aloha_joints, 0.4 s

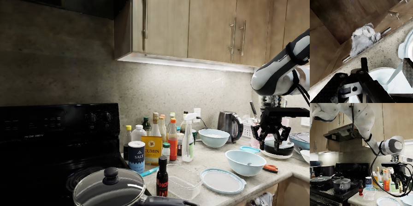R joints -18 10 -8 -116 0 125 11, 520 -251 191, -4 -1 -100, 58 81 -4, 51. Camera 169 468 436, 88 -46 -11, -46 -89 2
[-0.312, 0.181, -0.135, -2.017, 0.006, 2.174, 0.192, 0.58]

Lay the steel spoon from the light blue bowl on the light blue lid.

[-0.331, 0.488, -0.137, -1.618, 0.109, 1.989, 0.270, 0.43]
